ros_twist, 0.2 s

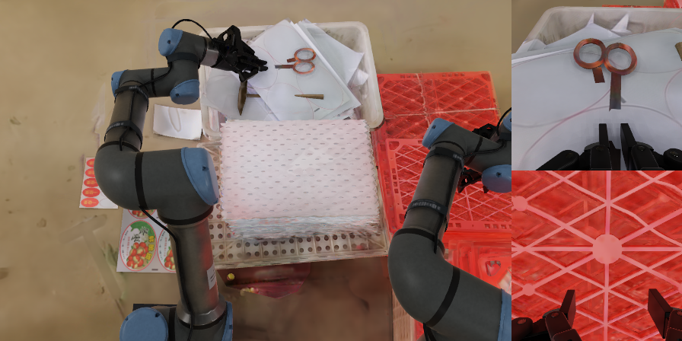R 584 -524 283, -20 -5 -98, 24 -97 0, 66. L 800 131 313, 32 -75 -58, -92 -39 0, 14. Camera 49 -41 1588, 32 8 -94, 25 -97 0

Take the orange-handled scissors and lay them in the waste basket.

right_twist: {linear: {x: 0.002, y: 0.000, z: 0.007}, angular: {x: 0.00, y: 0.00, z: 0.00}}
right_gripper: {position: 0.066}
left_twist: {linear: {x: -0.001, y: 0.003, z: -0.014}, angular: {x: 0.00, y: 0.00, z: 0.00}}
left_gripper: {position: 0.000}
